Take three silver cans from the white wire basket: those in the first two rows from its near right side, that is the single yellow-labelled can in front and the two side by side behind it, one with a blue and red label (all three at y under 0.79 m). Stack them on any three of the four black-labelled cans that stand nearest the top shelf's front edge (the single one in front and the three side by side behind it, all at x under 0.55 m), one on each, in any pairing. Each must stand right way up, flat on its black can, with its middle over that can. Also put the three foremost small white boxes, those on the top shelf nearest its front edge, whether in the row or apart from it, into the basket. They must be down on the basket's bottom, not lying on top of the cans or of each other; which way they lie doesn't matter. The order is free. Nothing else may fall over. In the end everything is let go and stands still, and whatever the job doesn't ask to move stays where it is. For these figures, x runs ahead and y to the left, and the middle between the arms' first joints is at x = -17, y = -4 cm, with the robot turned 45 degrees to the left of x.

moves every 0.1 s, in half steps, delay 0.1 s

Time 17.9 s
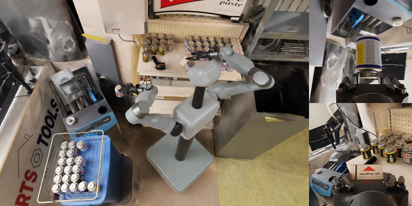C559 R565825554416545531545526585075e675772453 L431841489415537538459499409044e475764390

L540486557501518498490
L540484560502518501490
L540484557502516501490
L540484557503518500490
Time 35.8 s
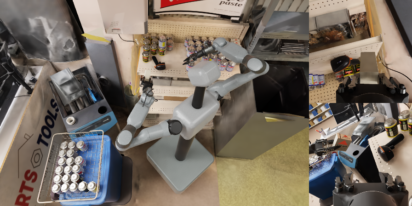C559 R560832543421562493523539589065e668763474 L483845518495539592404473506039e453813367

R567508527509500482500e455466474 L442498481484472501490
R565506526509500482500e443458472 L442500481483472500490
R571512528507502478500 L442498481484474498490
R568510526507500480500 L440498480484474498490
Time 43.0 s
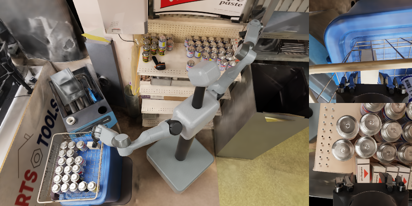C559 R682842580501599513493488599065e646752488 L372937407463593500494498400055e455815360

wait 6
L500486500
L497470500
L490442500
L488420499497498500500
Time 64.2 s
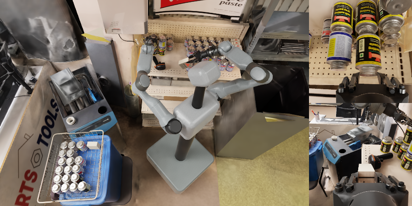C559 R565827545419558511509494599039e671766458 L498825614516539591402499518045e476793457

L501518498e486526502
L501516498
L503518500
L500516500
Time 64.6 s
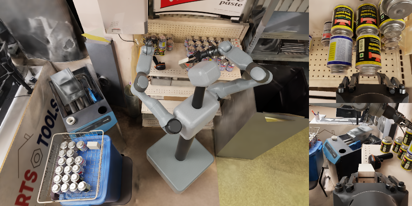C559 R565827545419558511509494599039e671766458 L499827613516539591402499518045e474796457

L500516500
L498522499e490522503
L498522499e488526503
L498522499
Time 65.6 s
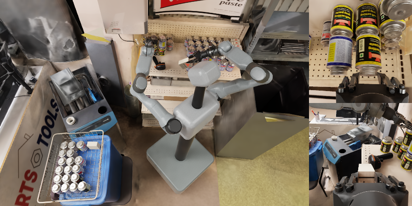C559 R565827545419558511509494599039e671766458 L498827613517538591402499518045e472799457

L500502500500500500520
L500502500500500500517
L498508499497500500505
L498508499
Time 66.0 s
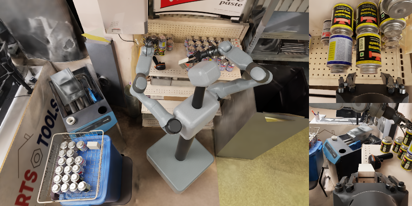C559 R565827545419558511509494599039e671766458 L498827614517537591402499518063e472799457

L500506500
L503504500
L500496487
L498490473
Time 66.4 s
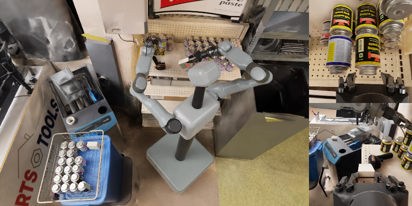C559 R565827545419558511509494599039e671766458 L498827613517538591402499518063e471798456

L494482451501504498500
L501480436501510498500
L502482437501510498500
L506488435501514498500
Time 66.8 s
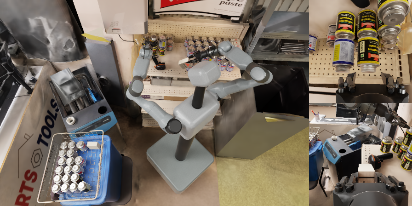C559 R565827545419558511509494599039e671766458 L497824602521537590403500522063e465796446

L513496430501520498500
L506498432501518498500
L507502433501518498500
L510504430501522498500
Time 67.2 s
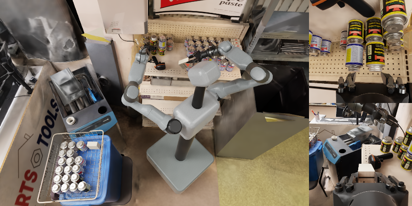C559 R565827545419558511509494599039e671766458 L498823589532536588406501534063e459796435

L507504433500520497500
L505504434500520497500
L508504429501522498500
L503504435500518500500
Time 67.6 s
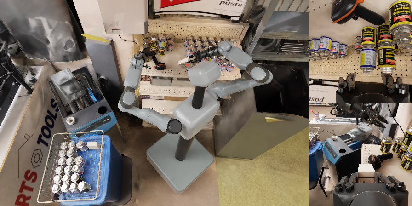C559 R565827545419558511509494599039e671767458 L500824575546535581413502549063e454797425

R487500490499496502490 L506504435500520500500
R473500482498492503490 L510502430499522502500
R470502480499490502490 L502504434499518502500
R456504472499488504490 L505502434500520503500
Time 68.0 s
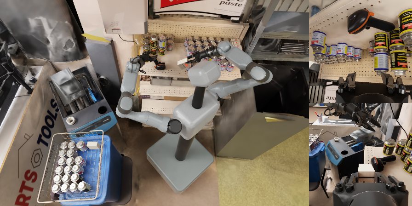C559 R562827542418557508506494600039e671767460 L502825561558536573421502561063e451798416

R442504464498484506490 L504504431499522504500
R443506460498482503490 L501502436498518506500
R442506461499482504490 L502500434500518507500
R438506459498482506490 L504500431498520509500
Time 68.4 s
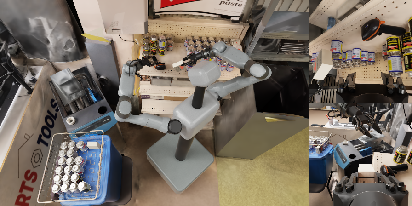C559 R551827536416554499495494600039e671766467 L503825547567538563431500573063e450798409

R443506460496482505490 L503500435497520508500e504484471
R443506460499482504490 L502498434497520510500
R438506459499482504490e494502565 L499502432496518515500
R443506460496482505490e491502566 L499498437498518513500
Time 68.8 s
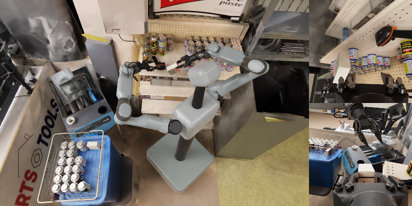C559 R539827529414550489484493598039e670765477 L504826532573545552444497583063e451796403

R444504461496482505490 L503498440499518512500
R451504468499486504490 L499500444499516512500
R458504473499488504490 L499500452497514510500
R467506478499490502490 L500500463497510508500
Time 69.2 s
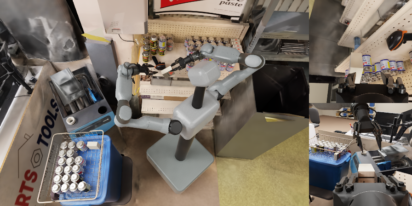C559 R529827521414547479473493596039e667765488 L504826520575552541455494589063e452794398

R476506485497494500490 L499498474499506504500
R480502490499494502490 L500498477499506504500
R482502491 L500500480499506504500
R484502491500496500490 L500500483500504503500
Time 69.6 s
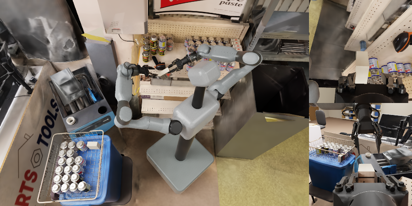C559 R524827518414545475468493595039e664764493 L504826514575556536460494592063e452793396

R487502490 L499500484500504503500
R488502493499496502490 L501500486500504503500e506488495
R488502496e493502520 L500500487500504503500e506486495
R490502497 L501500488
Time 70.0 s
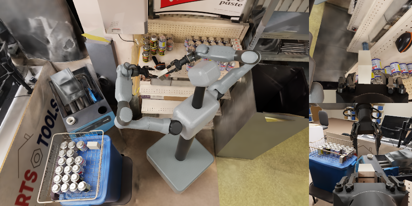C559 R521827516415544472466493594039e662764495 L504826511575557534463492593063e453792395

R491502496500496500490 L502500491499502502500
R496502499 L500500493
R499504502
hold
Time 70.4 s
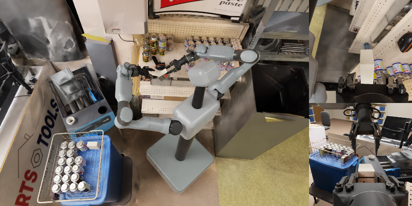C559 R520827515415544471465493593039e662764497 L504826510575558533465492593063e453791394

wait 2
L509508502
L518516506
L528524509
L530526510
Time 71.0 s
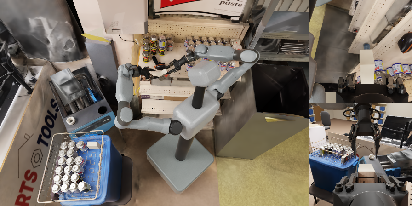C559 R520828515415544471464493593039e662764497 L506828510574558534464492593063e453792394

L528522506
L522518507
L520514507
L518512506
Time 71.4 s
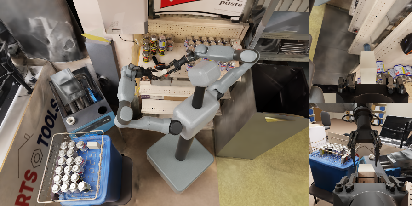C559 R520828516415544471464493593039e661764497 L511832512574558533464492593063e453792396

L516510505
L512508504
L512506504
L514506505e505490506
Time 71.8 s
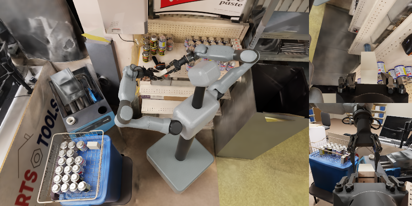C559 R520828516415544471464493593039e661764497 L513834513574558533464492593063e453792397

L514508505e504490508
L508506503499500502460
L504502501500500500460
L502498501500500500460
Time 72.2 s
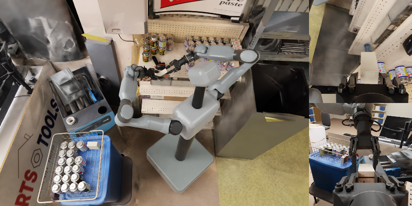C559 R520828515415544471464493593039e661764497 L515835514574558533464493593045e453791398

L503498500500500500462
L503500500500500500462
L503500500500500500462
hold
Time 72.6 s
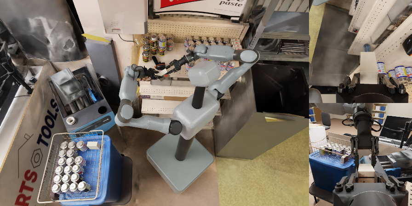C559 R520828515415544471464493593039e662764497 L515835514574559533464492593039e453791398

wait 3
R500498500500502500527
R500498500500502500527
R500500500500500500523
R501502498500500500508
hold
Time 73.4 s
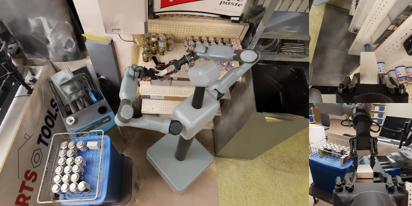C559 R520827516415544471465493593064e662764497 L515835513574559533464493593039e453791398

hold
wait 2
R515492504
R527486508
R545484524498504499500 L482508494
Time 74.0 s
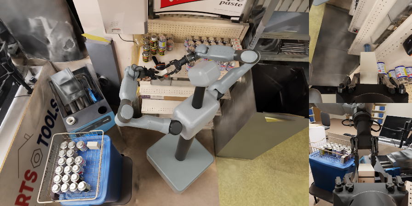C559 R523827516415544471465494593065e664765495 L515835514574559533464493593039e453791397

R558486536497510498500 L464516485
R557486538498514499500 L455522484497496500490
R557492538500516497525 L449524474492490501490
R561500538498518493525 L445522464488484506490
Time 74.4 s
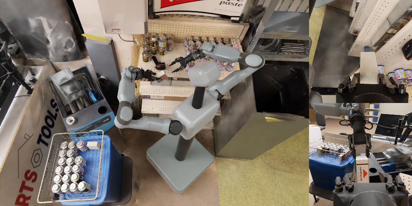C559 R533825522414546476471496596068e670767488 L509838511573559533463494593039e453792394

R560502537496518495517 L444520461488484506490
R560504540496518495505 L448518459486484505490
R562506541495520494500 L444522458485482506490
R559504542498520493500 L447518458486482505490
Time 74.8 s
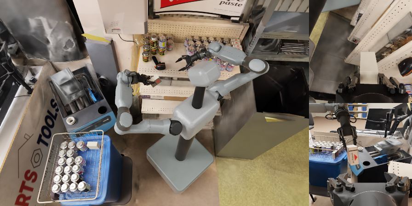C559 R545827529414549485483500599089e674769478 L497842503567565536452501588039e453794385

R559504542498520493500e512510457 L448518459486482505490
R560506543498520493500e511510458 L445520456485480506490e515494456
R559504542496520495500 L448518456485482506490e517492460
R560506543496520495500 L446518455485482506490
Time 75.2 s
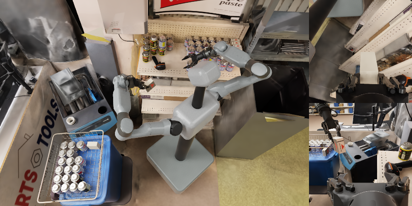C559 R557829537416553495497504600089e675770469 L486845494559572538440507580039e456794376

R563508542498520493500 L445520456485480506490
R560508540498520493500 L448518459485480506490
R559506542495520494500 L450516457484482505490e519486472
R562508544495522494500 L446518455484482505490e524478475
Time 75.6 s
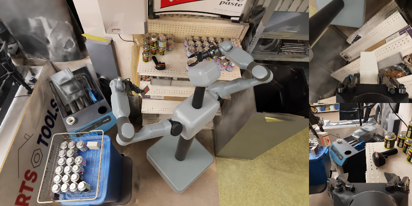C559 R569831545418557505510506599089e675770462 L475848485550578537429513570039e458795369

R560508543498520493500 L442518457485480506490
R562508541498520493500 L445518456485480506490
R562508541495522494500 L446516455485480506490e526470482
R561508538495520494500 L447516458485480506490e531458488
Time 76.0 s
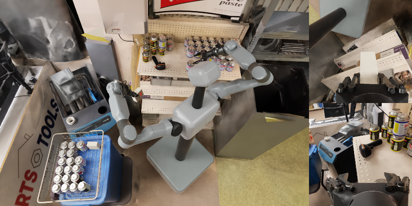C559 R581833553422561514525509596089e673768458 L464852476542584534420516557039e462792364

R563508539498520493500e498502489 L444518455484480508490
R566510539496522492500e498502489 L442520454485478506490
R561506538496522495500 L446518455486480505490e528460499
R562506537496522495500 L446516455486480505490e535448506
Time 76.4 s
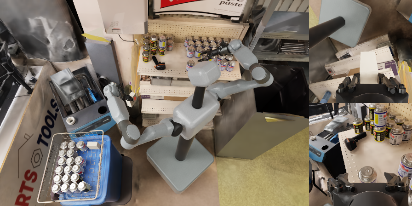C559 R593835560428566523539510591089e672768456 L453855468533589531412518543039e467786361

R565510536496522492500 L442518451484476508490
R564510535498522493500 L445520454485478506490
R565512533496522492500 L446520455486478505490e526458515
R569512531495522494500 L445520454486476505490e533448522
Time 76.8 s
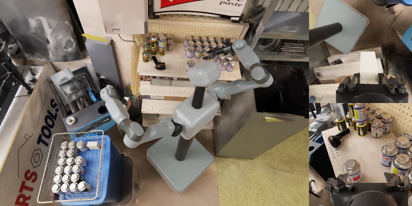C559 R606837567435569532553510584089e670767454 L442858459525593526406518528039e472779362

R566510532496522495500 L444520451485476506490
R567510530496524495500e471478498 L448520453488476506490
R567508527496524495500e467474498 L449520454488476506490e523466522
R570510527496524492500 L451520456489478504490e526456535
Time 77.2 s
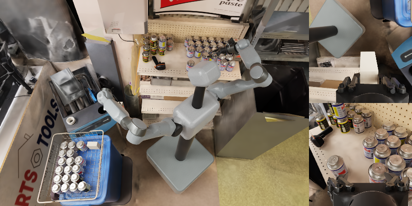C559 R619838573443572540566510575089e667764453 L432862450517596522402516509039e476773365

R569510524496524492500 L449522452488476506490
R570510523498526493500 L448526449488474506490
R570508520498524496500 L454522455491474506490e513476530
R568508516498524496500e473480502 L455522456494474505490e516468539
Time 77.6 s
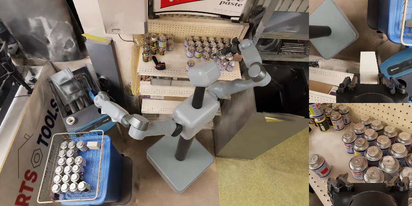C559 R633840578454575548578508562089e663761453 L422865442510598517401512491039e479767369

R571506515498526496500e468476503 L451524448491474506490
R574508511498526493500 L453526450492472504490
R574506511499526494500 L455524454492472504490e502486534
R572506507501526496500 L455526454494472505490e505480544
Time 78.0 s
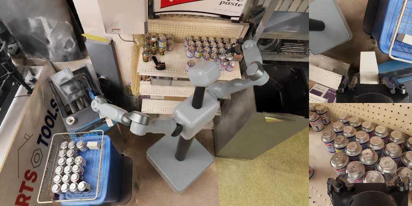C559 R648842581467576556589506545089e658758452 L411870432503599514405507469039e481764374

R573504502500526497500 L452526447492472507490
R571504498500526497500e472484497 L455528446495470506490
R571502498502526497500e470482497 L456528452496470505490e494494531
R574504495501528496500 L458528453498470506490e496488545
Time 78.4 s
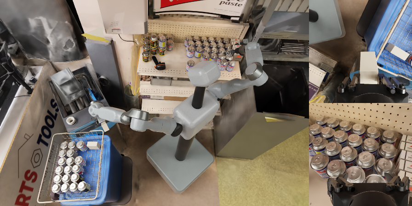C559 R661842582477576561595504530089e656757451 L403874424496599512413502452039e480763378

R572506494501526496500 L455528446496468509490
R569506494501526496500 L460532447498466506490
R569506494501526498500 L462532451501468506490e489502532
R566504495501524498500 L460532450501466508490e491498546
